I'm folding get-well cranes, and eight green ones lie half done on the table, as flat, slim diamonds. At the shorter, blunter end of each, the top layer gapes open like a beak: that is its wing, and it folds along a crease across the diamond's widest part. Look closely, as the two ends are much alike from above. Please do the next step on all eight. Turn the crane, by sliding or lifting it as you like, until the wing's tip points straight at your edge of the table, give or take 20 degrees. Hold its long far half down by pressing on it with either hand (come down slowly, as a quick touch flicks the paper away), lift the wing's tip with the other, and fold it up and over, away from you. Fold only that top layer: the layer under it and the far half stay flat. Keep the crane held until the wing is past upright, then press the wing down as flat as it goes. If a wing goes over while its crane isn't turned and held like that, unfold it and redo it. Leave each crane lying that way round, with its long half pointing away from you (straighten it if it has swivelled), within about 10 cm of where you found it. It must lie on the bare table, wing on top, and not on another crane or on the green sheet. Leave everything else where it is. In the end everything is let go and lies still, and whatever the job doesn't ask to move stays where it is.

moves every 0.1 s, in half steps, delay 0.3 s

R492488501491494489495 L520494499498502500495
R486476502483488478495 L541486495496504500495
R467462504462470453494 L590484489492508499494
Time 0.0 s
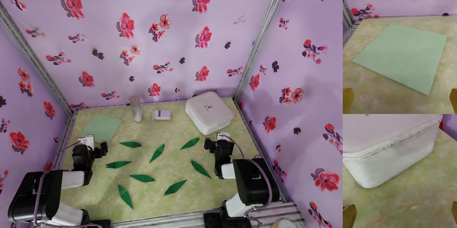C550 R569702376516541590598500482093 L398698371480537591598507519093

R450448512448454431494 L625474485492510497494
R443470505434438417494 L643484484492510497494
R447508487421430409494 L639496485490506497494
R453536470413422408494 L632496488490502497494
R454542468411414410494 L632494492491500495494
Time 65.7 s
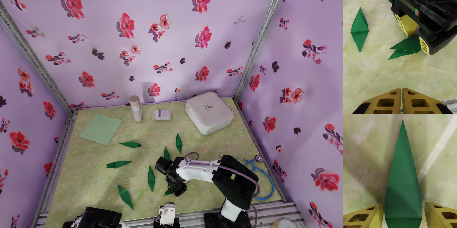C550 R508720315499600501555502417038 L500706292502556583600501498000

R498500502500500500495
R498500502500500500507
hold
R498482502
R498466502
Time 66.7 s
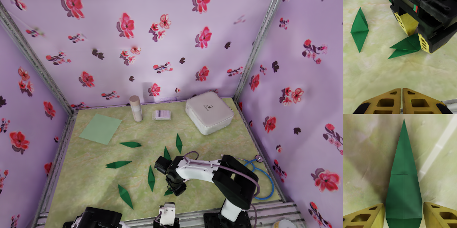C550 R508719315499600501558501418036 L500706292502556583600501498000

R467480504504366499500
R470484498502366496500
R470482496502372496500
R476496495502398496500
R483510494502422496500
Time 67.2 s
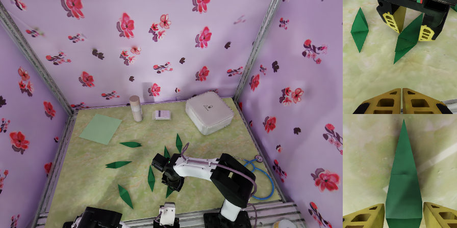C550 R504717318497600502592503462036 L500706292502556583600501498000

R489512493502450498500
R486508496504470500500
R484498498505484505522
R486496498504490502522
R490476499504494502513
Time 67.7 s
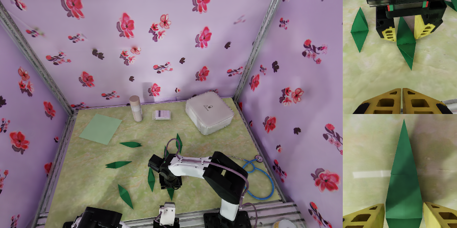C550 R502719318499600500599501512036 L500706292502556583600501498000

R490454499502494502500
R485448504493496511495 L503500504
R479446509483498522495 L507502511
R472448515465500540494 L514510520
R466448518451504554500 L519518529
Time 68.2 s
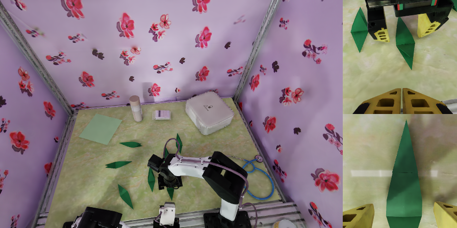C550 R501718319499600500599501516056 L500706292502556583600501497000

R456450517441502565500 L518522531
R444458509437498569500 L515526528
R448468496444494558500 L510518519
R454470484456492549500 L506510513
R462464479471492535500 L502504512
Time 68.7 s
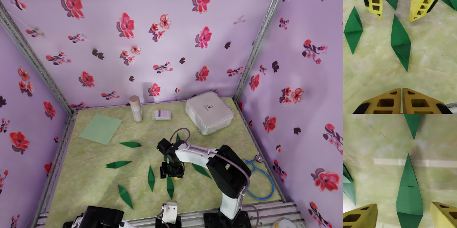C550 R500714327476595481596525507050 L502708294502557582600501497000

R468460482483494526500 L500504512
R475464487488496519500 L500504512
R481470490490498513500 L500502512
R483472492491498511500 L499502512
R485474492493500509500 L499500508
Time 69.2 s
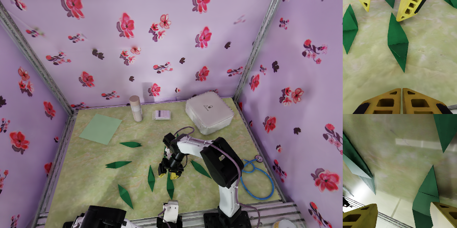C550 R496714327460584463590544502050 L503710295503557582600501496000

R487478494495500507500 L501498504
R495488493495500505500
R497490496
R496492500
R498496502
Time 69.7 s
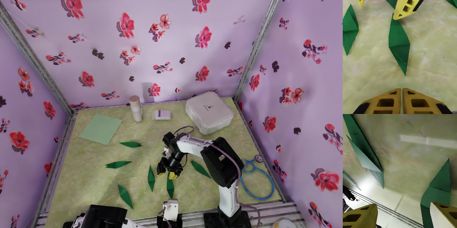C550 R494712326457581460588548502050 L503710296502557582600501497000

R500498502
hold
hold
R505502507500502498500 L510504501
R511504509500504498500 L520508504
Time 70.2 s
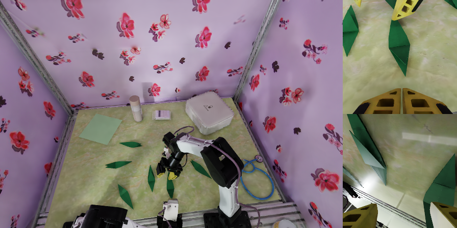C550 R494711325456579458587549501050 L503710296502557582600501497000

R511512509499504496500 L520514504
R507518505497502496500 L520514504
R504524499495500493500 L518514504499500494500
R505530495493500493500 L515518506499500494500
R504530497493500493500 L511518511
R502528498493500493500 L506516515
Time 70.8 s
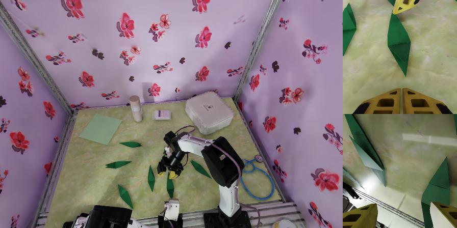C550 R494711326455579459587549499050 L504713297501556583600503497000

R502526498495500493500 L502512518
R500524500495500493500 L500508518
R502522498497500496500 L498506514
R502520500 L501502508
R502518498 L501498504
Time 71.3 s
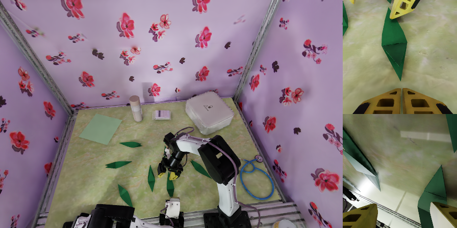C550 R495715326457579456589546498050 L505716300501557582600501497000

R502516498 L502496500
R502516498
R502516498
R502516498
R502514500 L500496500
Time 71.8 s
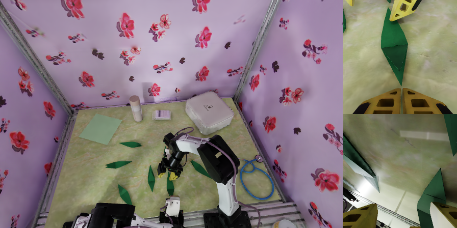C550 R495715326458579456589546497050 L505717301501557582600502497000

R500510500 L502494500
R500510500 L502494500
R500510500 L502494500
R500510500 L502494500
R500510500 L502494500
R500510500 L502494500
R500510500 L502494500
R500510500 L502494500
R500510500 L502496500
R500510500 L502496500
R500510500 L502496500
R500510500 L502496500
R500510500 L500496500
R500510500
R500510500
R500510500
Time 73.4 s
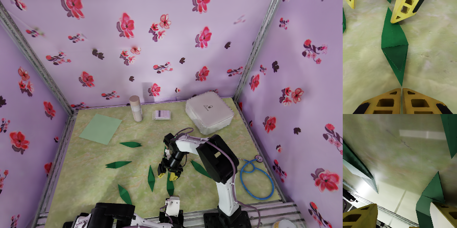C550 R495716326458579455589545497050 L505717301502557582600502497000

R500510500
R500510500
R500506502 L499502506
R500504502 L500502514
R500504502 L499500522
R500504502 L499498524
R500504502 L501490522
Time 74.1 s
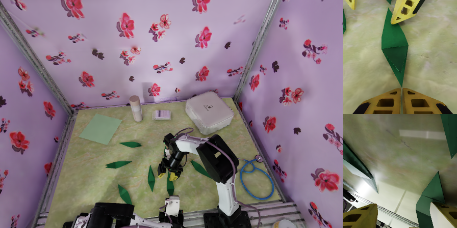C550 R495716326458579455589545497050 L505717302502557582600501497000

R500504502 L504484519
R500504502 L505478521502502498500
R500504502 L505474525
R500504502 L504476535506502499500
R500504502 L503478541506502499500
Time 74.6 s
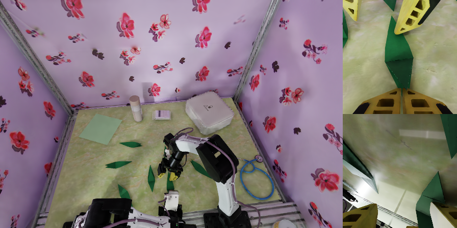C550 R495716326458579455589545497050 L504716307501557582600502498000

R500504502 L504486545508502499500
R500504502 L506492547508502499500
R500504502 L507502543506504499500
R500504502 L507508537504504499500
R500504502 L511512528504504497500
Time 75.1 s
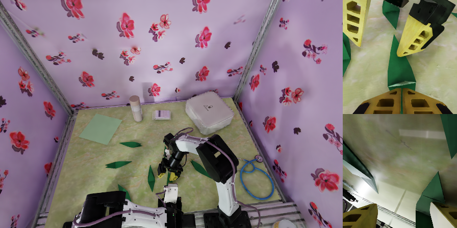C550 R495716326458579455589545497050 L503712314500555584600502498000

R500504502 L514512518503504494500
R500504502 L515512510503502494500
R500504502 L513512506
R500504502 L512512503
R500504502 L508512503
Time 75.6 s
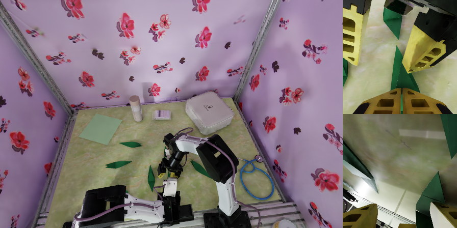C550 R495716326458579455589545497050 L502714321501553585600503498000

R501492504504500500500 L506512503
R503478508506500503500 L504512500
R516464520504500500500 L504514500
R529450530500500498500 L504514500
R533442528498514486527 L504516500
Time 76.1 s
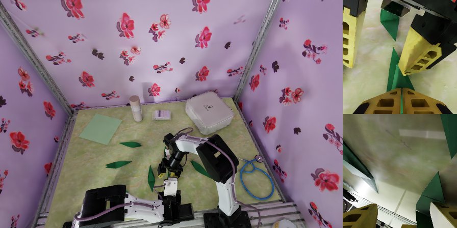C550 R495716326458579455589545497050 L503714321502553585600501497000

R537444513493526473527 L502520500498502502500
R551452496490552450515 L500524500496502503500
R561448496490578436500 L498528500493500505500
R574446505495598429500 L496530500491500505500
R588456507497610427500 L497534496491500505500
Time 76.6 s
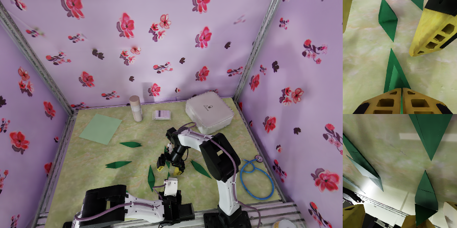C550 R498711332459581457591541490076 L504714321503552585600499497000

R608476504497618429500 L495532493489502505500
R624488506499624429500 L493532489490502503500
R638492511504628436500 L493530491492502503500
R643492518511628441500 L495526491492502503500
R651498521517628448500 L499522492492502503500
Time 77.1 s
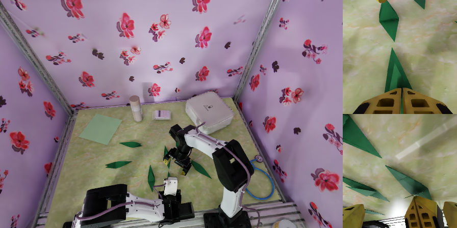C550 R508705334472593475580508440076 L503715322502553585600500498000

R652502525524626453500 L501522492492502503500
R624512524525600463500 L499520492492502503500
R596516522524576473500 L499520492492502503500
R556510517520548482500 L499518494494502503500
R534500514516530488500 L499516496
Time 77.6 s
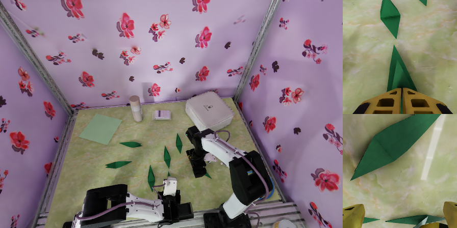C550 R535706336493600494512494401076 L502716322502554584600500497000

R521490511515518492500 L498512498
R517486508513512494500 L498506498
R518486504511510493500 L498506498
R518486500509508493500 L498506498
R516490500507506495500 L498506498
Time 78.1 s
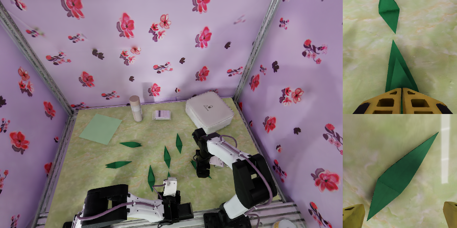C550 R540709338497600498495498400076 L503717321502556583600501497000

R512496498503504494500 L498506498
R508500497 L498506498
R502502496 L498506498
L498506498
R499500496 L498506498
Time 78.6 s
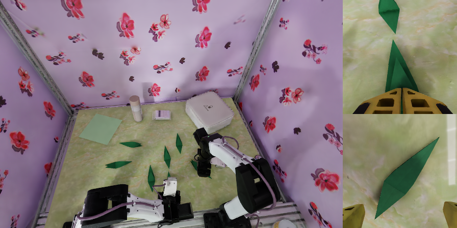C550 R542707339500600503491503400076 L503717321502556583600501497000

R499500496 L500506498
R499500496 L500506498
R499500496 L500506498
R499500496 L500506498
R499500496 L500506500
L500506498
L500506498
L498506498
L500506498
L500506500
L500506498
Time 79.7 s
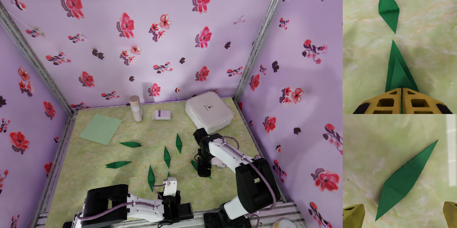C550 R542707338501600503491503400076 L503717321502556583600501497000

L500506498
R506522503 L504488499499500494500
R511546505500496502500 L510468499500500488500
R509560505 L514442500500500484500
R506562515 L516416500501500480500
R497550522505496505500 L514400502491500475540
R495540526507496505500 L507388505483500474540
R495530524507498505500 L497396508460502469534
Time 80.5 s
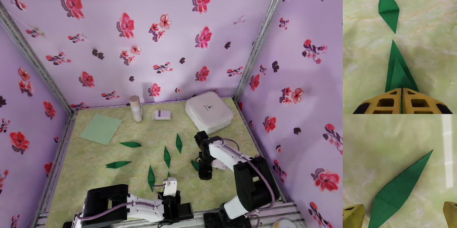C550 R544713336502600500491500400076 L503717321503556583600501496000

R496528518505498505500 L489412509438506464511
R496520516506498503500 L483438504420510462506
R496516514 L483464494412514461500
R499512512 L482490482408520460500
R499512510 L486504470406524460500
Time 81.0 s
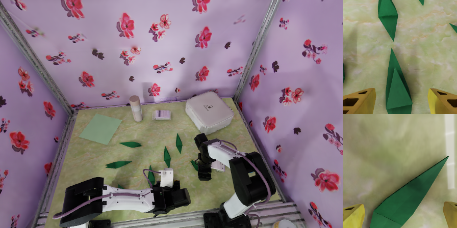C550 R544718337501600501491501400076 L502706323512573567599485499050

R499512508 L488492466405524456500
R499512508 L496474465407524452500
R499510508 L503464464413524453500
R499506506 L510460467421524456500
R499504506 L518458470440520462500
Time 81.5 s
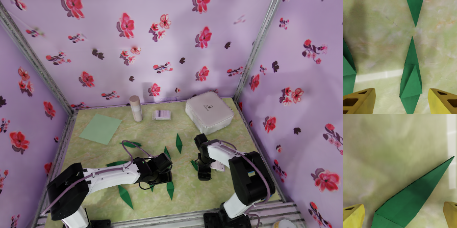C550 R544719338501600502492502400076 L494711326529594517594469513050

R499504506 L520456472456518468500
R499504506 L519454476475514477500
R499504506 L520456484486510482500
R500504504 L515458492496506485500
R500504504 L514462500500504488500
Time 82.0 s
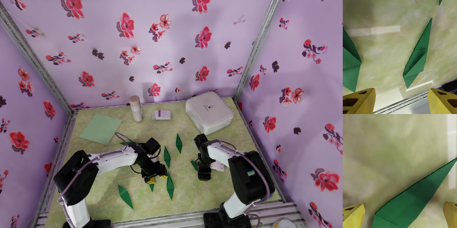C550 R544720338500600502492502400076 L492712323546585474588459523050

R500504504 L514464502501502490500
R500504504 L512464503501502490500
R500504504 L511468505501500492500
R500504504 L507474505503500494500
R500504504 L504480502
